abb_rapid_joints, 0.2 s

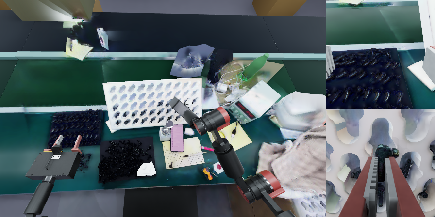R joints 144 -103 -117 -62 0 81 69, 616 -77 143, 60 7 -80, -49 -76 -43, 5. L joints -50 -88 105 -141 28 35 -20, 438 413 178, 93 2 -37, 1 -100 -3, 70. Torso joints 573. Base. Head 0 54. Camera 339 37 784, 37 -4 -93, 0 -100 5
T_ROB_R: MoveAbsJ [144.1,-103.3,-116.5,-61.5,-0.2,81.2,69.5], vmax, fine, tool0;
T_ROB_R: g_MoveTo 5.3;
T_ROB_L: MoveAbsJ [-49.8,-88.2,104.8,-140.7,28.3,35.1,-19.6], vmax, fine, tool0;
T_ROB_L: g_MoveTo 70.0;
Set_torso [573.0];
Set_base [0.0,0.0,0.0];
Set_head [0.0,54.3];

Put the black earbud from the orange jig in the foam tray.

T_ROB_R: MoveAbsJ [144.8,-103.6,-116.5,-59.0,-0.2,79.5,69.6], vmax, fine, tool0;
T_ROB_R: g_MoveTo 0.0;
Set_base [-0.3,-0.2,0.0];
Set_head [0.0,54.2];
